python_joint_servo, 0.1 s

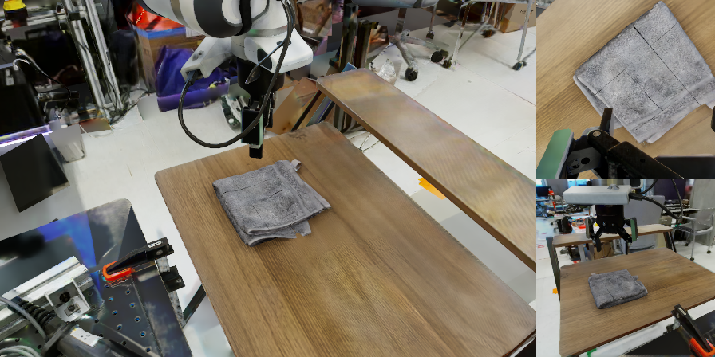R joints 30 29 -8 -114 5 142 57, 560 232 151, -1 -1 -100, 61 80 -1, 88. Camera 311 -306 589, 33 67 -66, 90 -44 0
arm.servo_j([0.531, 0.502, -0.142, -1.989, 0.088, 2.478, 0.989])
arm.gripper.move(0.088)

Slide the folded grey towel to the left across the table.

arm.servo_j([0.530, 0.508, -0.141, -1.981, 0.089, 2.481, 0.987])
